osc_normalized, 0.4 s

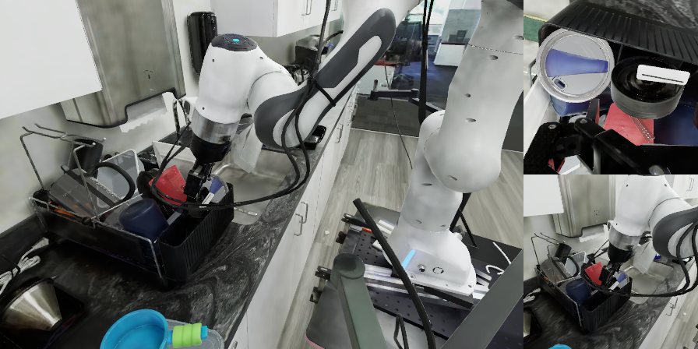R 490 267 366, 36 0 -93, -31 94 -12, 88. Camera 94 670 741, 42 -74 -53, -87 -49 0

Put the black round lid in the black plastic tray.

[0.000, -0.005, -0.110, -0.001, -0.003, -0.015, -1.00]
